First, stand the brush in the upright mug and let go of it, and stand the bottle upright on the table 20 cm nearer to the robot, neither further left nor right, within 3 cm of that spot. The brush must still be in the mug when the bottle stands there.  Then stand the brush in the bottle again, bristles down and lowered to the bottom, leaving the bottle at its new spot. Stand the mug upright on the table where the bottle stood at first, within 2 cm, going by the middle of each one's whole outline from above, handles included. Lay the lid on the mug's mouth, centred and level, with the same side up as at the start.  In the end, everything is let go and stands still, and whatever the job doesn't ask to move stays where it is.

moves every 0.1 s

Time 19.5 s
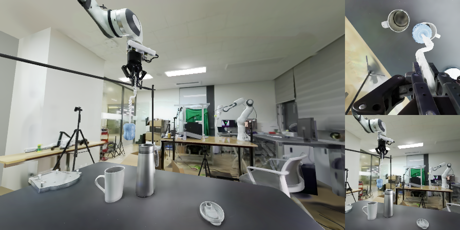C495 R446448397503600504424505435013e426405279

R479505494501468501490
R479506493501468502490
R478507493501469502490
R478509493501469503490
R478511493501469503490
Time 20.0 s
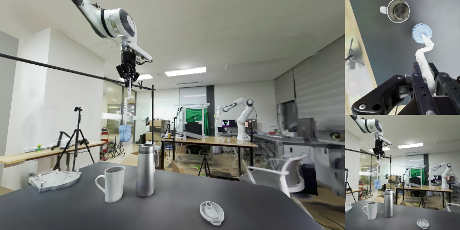C495 R439450395502600504452504412013e424403276

R479513493501468504490
R479515492501468504490
R481518492502468505490
R482520492502469505490
R484525492502469505490
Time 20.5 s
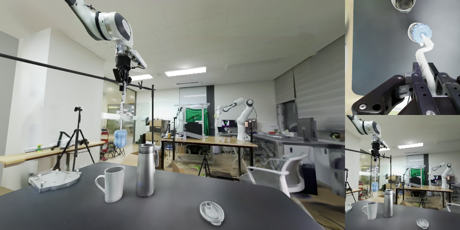C495 R433456393500600503487503401013e422401273

R485528492502470504490
R488522494502477504490
R491520495502481504490
R493517496502485504490
R495516497502486504490
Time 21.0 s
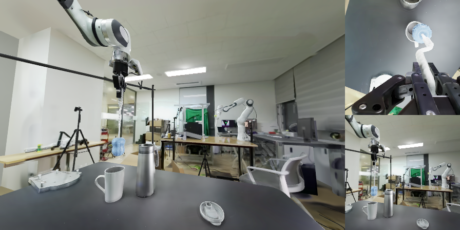C495 R430466391499600502512502401013e421400271

R495514498502488504490
R495512499502489504490
R494509500502491504490
R494505500502493504490
R495504500502493505490
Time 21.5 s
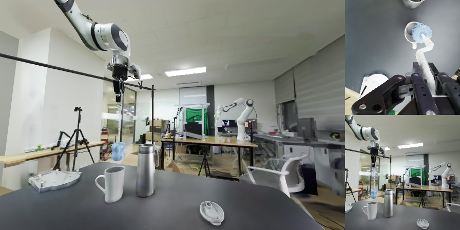C495 R430471391499600501521502402013e421400270

R495504500502493505490
R495506501502493505490
R495504501502494504490
R495501501502495504490
R495499502502496504490
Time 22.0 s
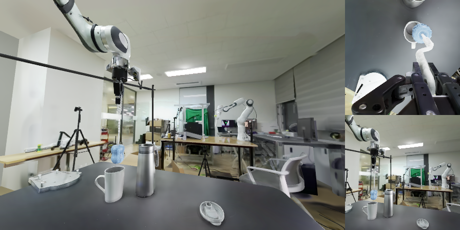C495 R430473390498600501525501403013e421400270

R496497502503497504490
R496497502503497504490
R496497502502497504490
R497497501502498503490
R498498501
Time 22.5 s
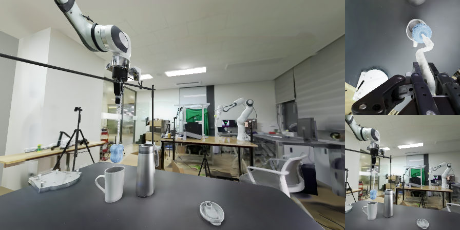C495 R429473391496600503528504404013e421400270

hold
hold
hold
hold
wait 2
R499511502
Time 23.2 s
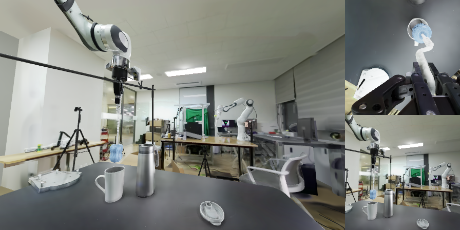C495 R428473391495600504528505404013e421399269

R498521504
R498535504
R498545503
R498551503
R495551506498500498490
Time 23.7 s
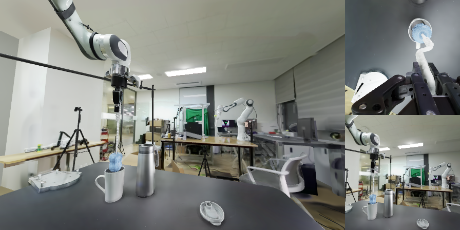C495 R428485391494600504528505404013e422400271

R492549509496500496490
R488541512495500494490
R487534515495501492490
R486528518495501491490
R487524520495501490490
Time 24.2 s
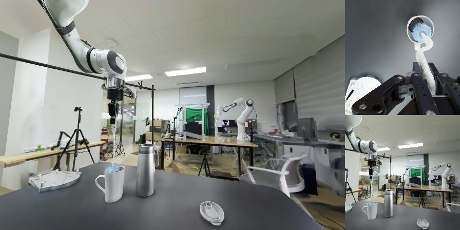C495 R423499392499600498530499404013e422403277

R487522523495501489490
R487522524494502489490
R488521523493502489490
R490519521493502489490
R494515519493503490490
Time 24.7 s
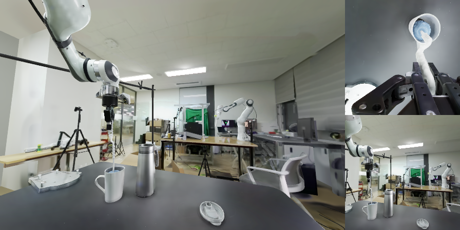C495 R416507397508599493530491405013e421408286

R496513517494503491490
R498511516495503492490
R500509515496503492490
R500509514497503493490
R500508513497502493490
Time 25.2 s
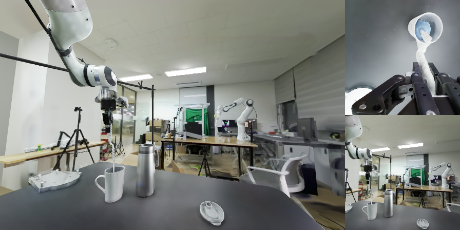C495 R414510399512599489529486405013e420413291

R500507512497502493490
R500506511497502493490
R501506511498503493490
R502504510498503494490
R503503509498503494490
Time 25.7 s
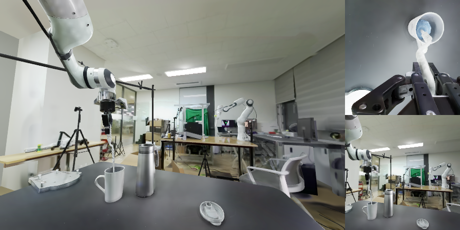C495 R413512400514598488529484406013e419415294

R504502508499503495533
R504502507499502495533
R504502507499502495532
R503501506499502495524
R503501505499502497516
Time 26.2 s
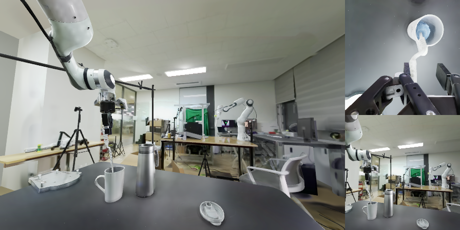C495 R413513401517598486527482405043e418416296

R502500504500501498507
R502499502
R502498500
R501498499
R500498498
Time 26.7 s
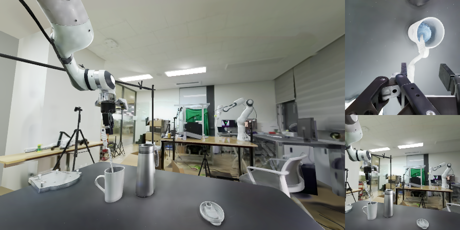C495 R414513403518597486526482405047e418418297

R500499498
R500499498
R500499498
R500499498
R500499498
R500499498
R500499498
R500499498
R500499498
R500500498
R500500497
R500501497
R500501498
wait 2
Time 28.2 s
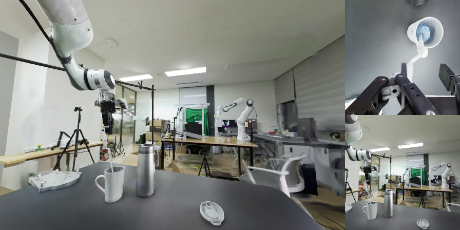C495 R414513402518597486526482405047e418417296

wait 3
R495487505
R489474509
R482454515
R477440520
R492451515500500502500
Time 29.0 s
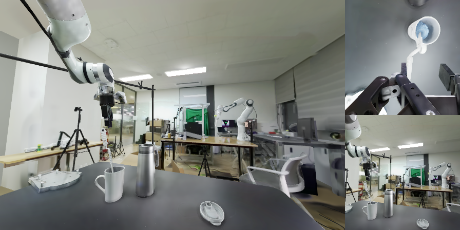C495 R410500404519597487526483405047e417417296

R509468510501500503500
R528494501501501505500
R538510494500501506500
R541518489501501507500
R540521486502500507500
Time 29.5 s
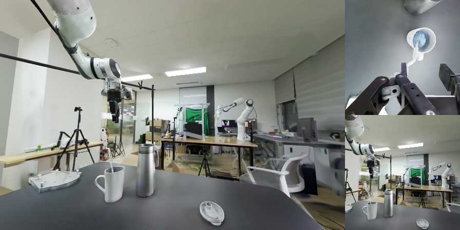C495 R422497404516598489526485405047e420415294

R538520483503500506500
R537518482504500506500
R537517481504500506500
R537517481504500506500
R537517482504500506500
